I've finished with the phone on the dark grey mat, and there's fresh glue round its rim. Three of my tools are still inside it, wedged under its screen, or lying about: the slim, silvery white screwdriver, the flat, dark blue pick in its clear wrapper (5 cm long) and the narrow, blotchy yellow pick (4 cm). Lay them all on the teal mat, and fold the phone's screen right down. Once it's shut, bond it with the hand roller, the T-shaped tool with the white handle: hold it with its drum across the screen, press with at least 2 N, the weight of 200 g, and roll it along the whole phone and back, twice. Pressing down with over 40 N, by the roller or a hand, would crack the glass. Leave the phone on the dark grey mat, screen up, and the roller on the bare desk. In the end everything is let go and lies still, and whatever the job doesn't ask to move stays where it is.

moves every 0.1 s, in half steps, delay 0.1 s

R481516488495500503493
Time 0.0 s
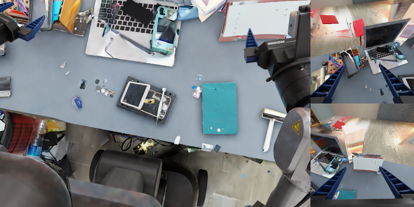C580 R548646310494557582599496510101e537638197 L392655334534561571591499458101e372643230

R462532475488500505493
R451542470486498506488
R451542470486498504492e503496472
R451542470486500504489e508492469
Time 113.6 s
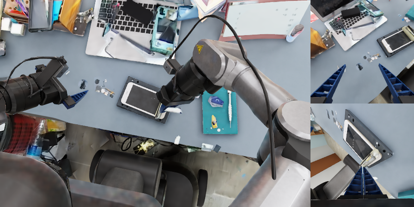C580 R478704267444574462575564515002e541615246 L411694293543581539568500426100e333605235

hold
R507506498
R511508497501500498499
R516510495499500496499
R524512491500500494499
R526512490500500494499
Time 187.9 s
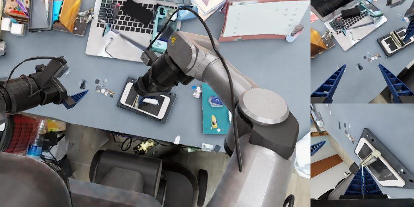C580 R460705275440572464572568516002e527619252 L411694293543581539568500426100e333605235

R491508503
R491508503
R491508501
R493508502
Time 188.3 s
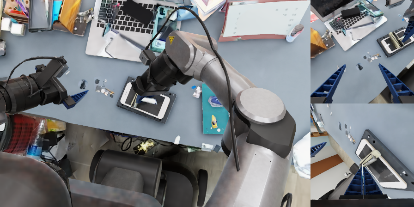C580 R459705276440571464572568516002e526619253 L411694293543581539568500426100e333605235

R493508502503500499499
R493508502
R491508501
R491508501502500501499
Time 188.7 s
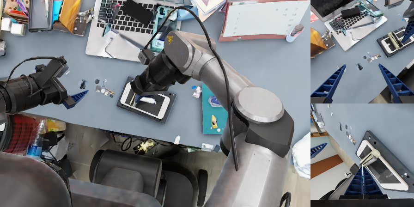C580 R458705276440571464571568516002e526619253 L411694293543581539568500426100e333605235

R491508501
R493508502
R493508502
R493508502
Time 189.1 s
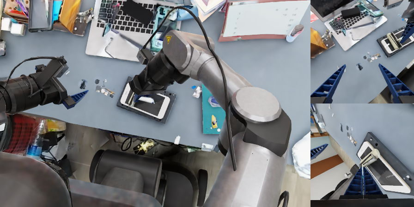C580 R457705277439571464571569516002e525619253 L411694293543581539568500426100e333605235

R491508501
R491508501
R491508501
R493508502502498501499
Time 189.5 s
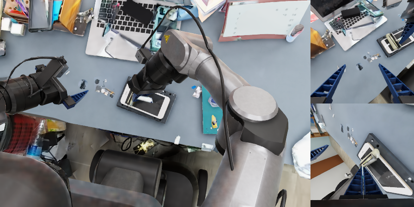C580 R455705277439571464571569516002e524620254 L411694293543581539568500426100e333605235

R494508500
R494508500
R491508501
R491508501
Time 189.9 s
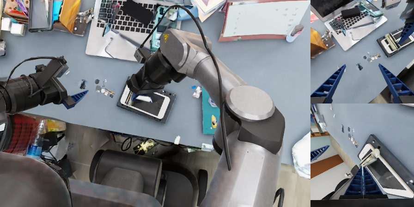C580 R454705277439571464570569517002e522620254 L411694293543581539568500426100e333605235

R491508501
R494508500
R494508500
R494508500503500499499
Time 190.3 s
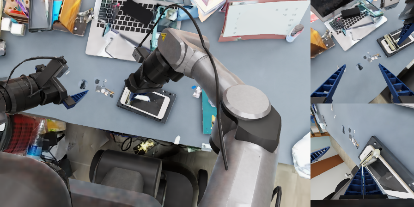C580 R453705278439571464570569516002e521620254 L411694293543581539568500426100e333605235

R491508501
R494508500
R494508500
R491508501
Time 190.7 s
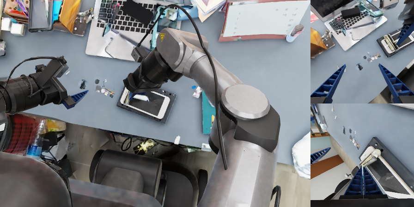C580 R452705278439571465570569517002e520620254 L411694293543581539568500426100e333605235

R491508501502500501499
R494508500
R494510500
R491508501
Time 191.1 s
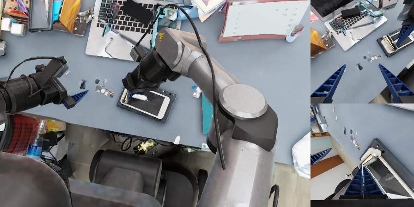C580 R451705279438570465570570517002e519620255 L411694293543581539568500426100e333605235

R493508502
R494508500
R494508500
R491508501
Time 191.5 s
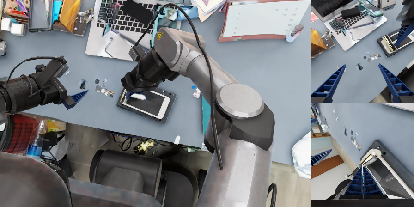C580 R450705279438570465570570516002e518620255 L411694293543581539568500426100e333605235

R491508501
R494508500
R494508500
R496508501
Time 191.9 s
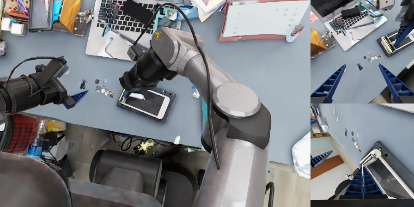C580 R449705280438570465570570516002e517620255 L411694293543581539568500426100e333605235

R498508499
R499508497
R499508497
R499508497
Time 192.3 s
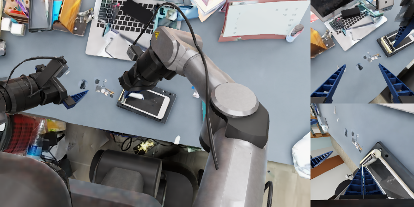C580 R448705280438570465570570517002e517620255 L411694293543581539568500426100e333605235

R499508497
R499508497
R499508497
R499508497
R499508497
R499508497
R499508497
R499508497
R504482499502500501499
R511456499504502501499
R537454503505512504499
R552464508508518507499
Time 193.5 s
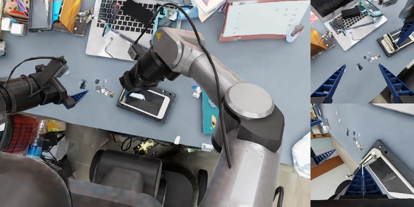C580 R451701280437571468570570516002e524618254 L411694293543581539568500426100e333605235

R565474506508522507499
R563474507508524507499
R563476507506526506499
R563476507506526506499
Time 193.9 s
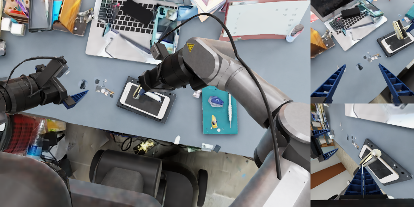C580 R464696281431570483570571509002e543615244 L411694293543581539568500426100e333605235

R563478507506526506499e559494435
R565478508506526508499e551494432
R565480508506528508499
R567484509506528506499
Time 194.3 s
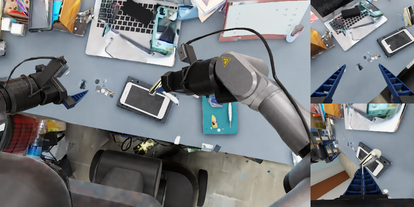C580 R478693282426568499568574499002e555613232 L411694293543581539568500426100e333605235

R565486508506528506499
R567486509506528506499
R567488509507530504499
R568490509505530504499
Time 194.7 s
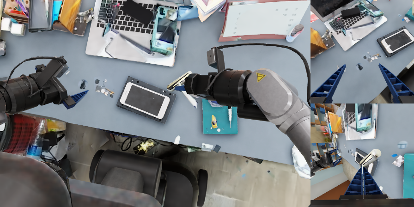C580 R493691284426565518564576490002e562610219 L411694293543581539568500426100e333605235

R567492507505530506499
R568494509506532506499e507502439
R569498507505530504499e502506440
R568500509505532504499
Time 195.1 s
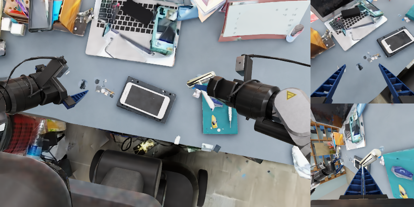C580 R507690285430562536559578480002e565608207 L411694293543581539568500426100e333605235

R570502512507532504499
R571506508505532504499
R568508509505532504499
R567510509507530504499
